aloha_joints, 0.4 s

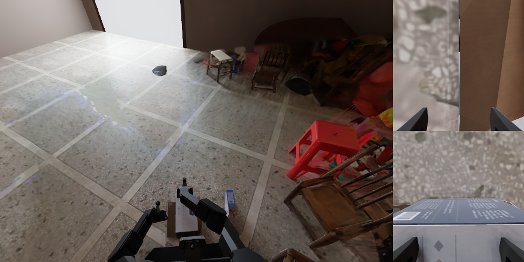R joints -48 -10 66 -40 -56 -45 52, 543 55 172, 31 1 -95, 0 -100 -1, 69. L joints 22 -29 -43 62 69 7 -58, 404 228 73, 5 -39 -92, 1 -92 39, 52. Camera -48 -16 1464, 70 -3 -71, -5 -100 -1
[0.390, -0.508, -0.745, 1.080, 1.202, 0.116, -1.012, 0.52, -0.840, -0.172, 1.150, -0.704, -0.975, -0.794, 0.907, 0.69]

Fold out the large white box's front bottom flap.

[0.519, -0.589, -1.049, 1.085, 1.447, 0.161, -0.866, 0.52, -0.835, -0.174, 1.151, -0.689, -0.980, -0.786, 0.916, 0.70]
